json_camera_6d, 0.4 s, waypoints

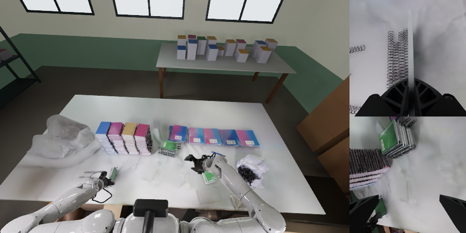R 99 345 1031, -62 20 76, 57 78 26, 88. L -492 486 1098, 3 24 97, 99 9 -5, 6. Camera 1206, 3 -69 -72
{"right": {"position": [0.099, 0.345, 1.031], "rotation": [0.534, -0.598, 0.598, 0.575, 0.775, 0.262], "gripper": 0.088}, "left": {"position": [-0.492, 0.486, 1.098], "rotation": [0.097, -0.966, 0.239, 0.995, 0.087, -0.053], "gripper": 0.006}}

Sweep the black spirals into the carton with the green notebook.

{"right": {"position": [0.099, 0.346, 1.031], "rotation": [0.535, -0.597, 0.598, 0.574, 0.776, 0.262], "gripper": 0.090}, "left": {"position": [-0.504, 0.457, 1.083], "rotation": [-0.015, -0.972, 0.234, 0.999, -0.006, 0.040], "gripper": 0.003}}
